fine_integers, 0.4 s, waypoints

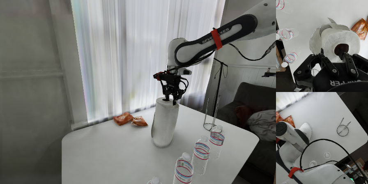R 562 100 278, 1 -1 -100, 100 -4 1, 50. Camera 172 626 533, 77 -56 -30, -58 -81 1
56175,10010,27803,22549,21716,-1,5035

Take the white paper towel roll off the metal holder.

54780,9780,35803,22516,21852,-56,5427
